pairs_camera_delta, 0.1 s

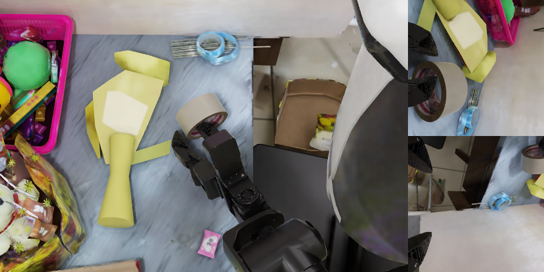R 295 -149 984, -59 -26 76, 8 -96 -27, 92. L -33 -11 996, -45 -56 70, 86 -47 18, 32. Camera 967, 0 -36 -93

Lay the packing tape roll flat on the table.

R: position x=+0 y=+0 z=+0 rotation rx=+0.0 ry=-0.1 rz=+0.0 | L: position x=+0 y=-1 z=+0 rotation rx=+0.1 ry=+0.0 rz=+0.0 grip=-17
